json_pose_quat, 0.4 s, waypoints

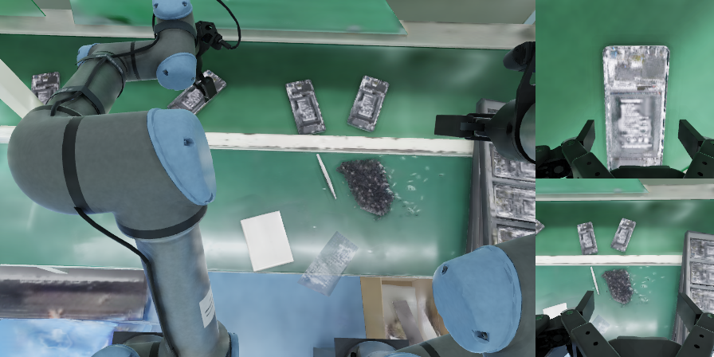R 374 -301 431, 50 0 -87, -2 -100 -1, 88. L 688 198 20, 0 0 -100, -62 -78 0, 88. Camera 79 0 958, 36 0 -93, 3 -100 1
{"right": {"position": [0.374, -0.301, 0.431], "rotation": [0.003, -0.966, 0.010, -0.258], "gripper": 0.088}, "left": {"position": [0.688, 0.198, 0.020], "rotation": [0.001, 0.945, -0.328, 0.001], "gripper": 0.088}}

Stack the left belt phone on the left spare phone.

{"left": {"position": [0.690, 0.196, -0.004], "rotation": [0.002, 0.944, -0.329, 0.000]}}
